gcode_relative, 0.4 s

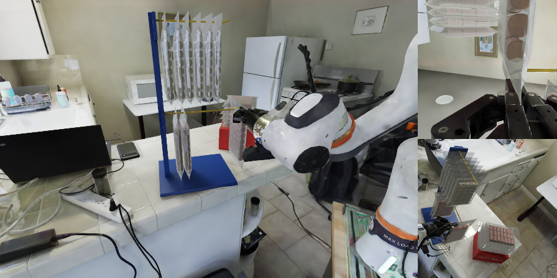R 501 20 266, 71 -71 0, 71 71 1, 5. Camera 264 652 466, 46 -78 -42, -86 -51 0

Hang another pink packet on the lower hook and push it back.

G91 G1 X7.5 Y7.1 Z-4.0 A0.0 B0.0 C0.0 S0.0
